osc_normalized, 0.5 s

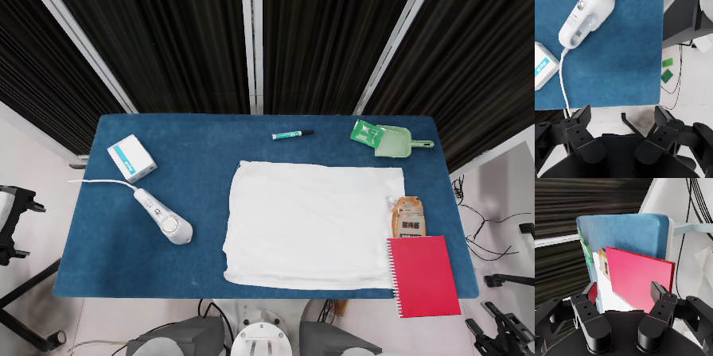R 167 -527 96, 81 27 -52, -55 3 -84, 72. L 287 493 252, 0 0 -100, -100 2 0, 85. Camera 189 -5 858, 38 1 -93, 5 -100 1

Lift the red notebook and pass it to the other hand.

[-0.144, 0.140, -0.154, -0.139, -0.194, 0.126, -0.69, 0.000, 0.000, 0.000, 0.000, 0.000, 0.000, -1.00]
